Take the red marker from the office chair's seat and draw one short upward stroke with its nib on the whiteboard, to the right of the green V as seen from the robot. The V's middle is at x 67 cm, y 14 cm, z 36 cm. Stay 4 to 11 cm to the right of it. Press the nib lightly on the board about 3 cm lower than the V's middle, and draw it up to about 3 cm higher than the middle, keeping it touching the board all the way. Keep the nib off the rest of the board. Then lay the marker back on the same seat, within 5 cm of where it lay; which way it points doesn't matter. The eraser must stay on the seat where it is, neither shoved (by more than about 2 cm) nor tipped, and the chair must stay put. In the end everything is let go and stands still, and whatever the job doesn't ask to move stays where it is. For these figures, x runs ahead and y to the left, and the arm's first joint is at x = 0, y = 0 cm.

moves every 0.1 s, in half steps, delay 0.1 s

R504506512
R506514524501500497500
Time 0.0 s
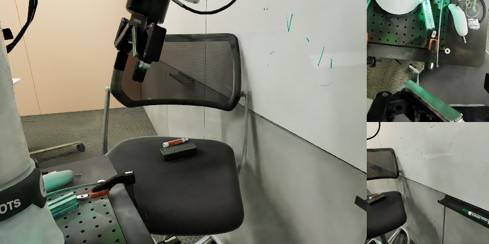C521 R475527369466593488442490581089e416421300

R513532556503502492500
R518548583503502489500
R522568617504504487495
R525580638504506487495
R529586654504506487493
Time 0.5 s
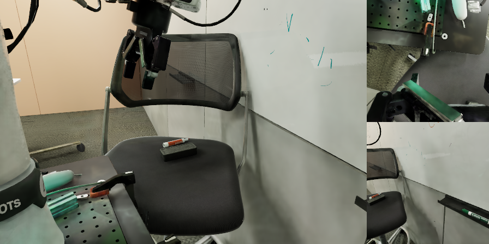C521 R478534380474596491441492581086e422419306

R531588662503506487500
R533590665503508489500
R535592666503506489500
R539594664504506487495
R540596666504506487495
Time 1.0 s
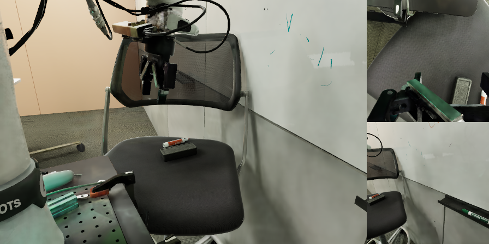C521 R483550407485599496443495582081e441417326

R538596667504506487494
R537596670504508487500
R537598670505508484500
R540598671505508484500
R542600662505506484500
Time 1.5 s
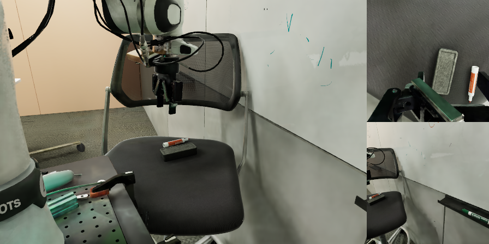C521 R489566434495600499444498583075e461426348

R543602655506506486500
R540596635505506488495
R537590616503506489495
R530570586501504493500
R526552563501504493500
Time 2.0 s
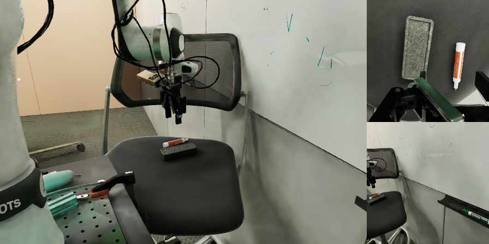C521 R494583457502600502446499584069e470442367

R521528541
R518512527
R514500518
R512496514
R510496511
